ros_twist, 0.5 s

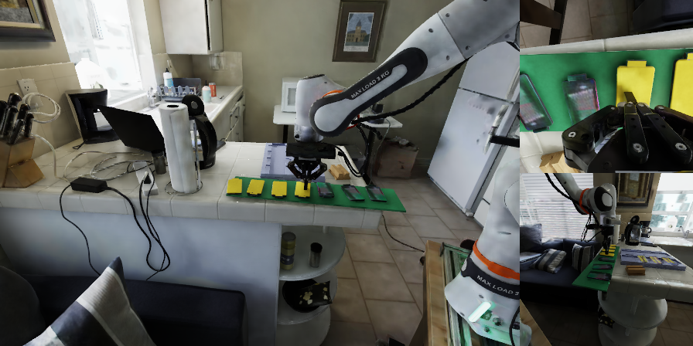R 515 -5 37, -2 -3 -100, 92 38 -3, 0. Camera 225 698 460, 50 -74 -45, -83 -56 1

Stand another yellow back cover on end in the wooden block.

twist: {linear: {x: -0.006, y: -0.022, z: 0.094}, angular: {x: -0.02, y: 0.02, z: -0.28}}
gripper: {position: 0.040}
